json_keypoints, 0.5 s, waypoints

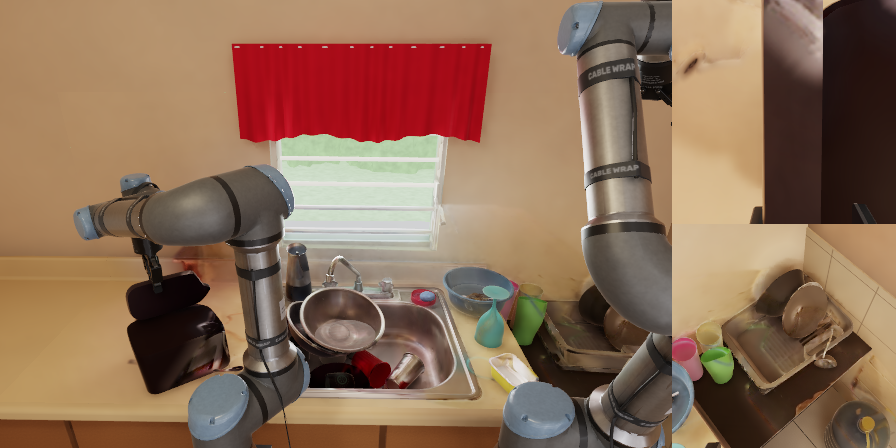R 289 -558 712, 43 -37 -82, -65 -76 0, 87. L 426 602 217, -3 -2 -100, -83 -56 3, 45. Camera -640 66 875, 92 2 -40, 2 -100 0
{"right": {"points": [237.3, -513.5, 810.6, 324.0, -517.4, 711.9, 254.6, -599.1, 712.3]}, "left": {"points": [429.0, 604.3, 336.7, 399.0, 583.5, 217.8, 452.9, 620.3, 215.7]}}

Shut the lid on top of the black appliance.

{"right": {"points": [237.5, -513.5, 810.5, 324.2, -517.4, 711.7, 254.6, -599.1, 712.2]}, "left": {"points": [378.5, 569.4, 331.9, 371.0, 563.7, 207.9, 424.2, 600.1, 220.4]}}
